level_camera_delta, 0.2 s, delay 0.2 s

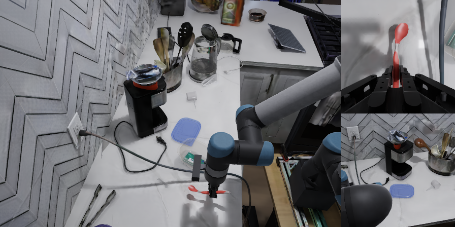R 146 917 497, 1 100 0, 16 0 99, 12. Camera 976, -1 71 70, 100 1 0

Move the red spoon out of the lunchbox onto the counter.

R499522500500500500488
